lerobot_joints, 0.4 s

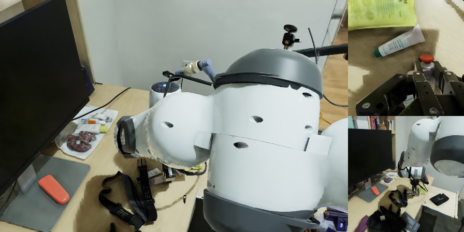R joints -145 -61 128 -113 72 134 -93, 541 -179 13, -1 -1 -100, -55 83 0, 21. Camera 284 386 779, 29 -71 -64, -92 -38 0
{"j1.pos": -145.2, "j2.pos": -61.3, "j3.pos": 128.4, "j4.pos": -112.8, "j5.pos": 72.1, "j6.pos": 134.4, "j7.pos": -93.5, "grip.pos": 24}

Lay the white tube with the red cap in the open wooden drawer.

{"j1.pos": -139.9, "j2.pos": -55.4, "j3.pos": 121.1, "j4.pos": -118.3, "j5.pos": 68.4, "j6.pos": 130.5, "j7.pos": -94.7, "grip.pos": 0}
